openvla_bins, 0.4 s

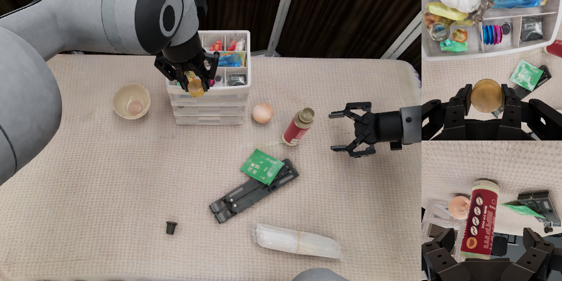R 330 -23 792, -87 8 49, -4 97 -24, 82. L -34 -126 654, 19 46 87, 97 2 -22, 35. Camera 839, -1 -37 -93

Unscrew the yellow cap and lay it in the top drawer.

115 150 112 141 142 105 245 89 125 130 131 129 123 0
